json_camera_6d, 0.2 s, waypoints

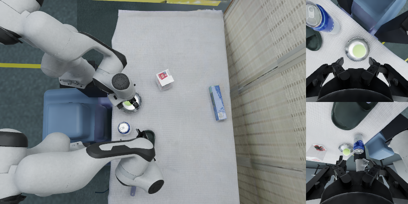R -115 165 1031, -39 -44 81, -83 54 -11, 85. L -124 -21 1160, 1 18 98, -60 -79 15, 85. Camera 1243, -1 -19 -98
{"right": {"position": [-0.115, 0.165, 1.031], "rotation": [0.394, 0.716, 0.577, -0.833, 0.543, -0.106], "gripper": 0.085}, "left": {"position": [-0.124, -0.021, 1.160], "rotation": [-0.800, 0.592, -0.099, -0.600, -0.785, 0.154], "gripper": 0.085}}

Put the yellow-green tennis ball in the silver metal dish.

{"right": {"position": [-0.115, 0.165, 1.031], "rotation": [0.394, 0.716, 0.576, -0.833, 0.543, -0.104], "gripper": 0.085}, "left": {"position": [-0.135, -0.023, 1.148], "rotation": [-0.808, 0.579, -0.111, -0.590, -0.792, 0.156], "gripper": 0.085}}
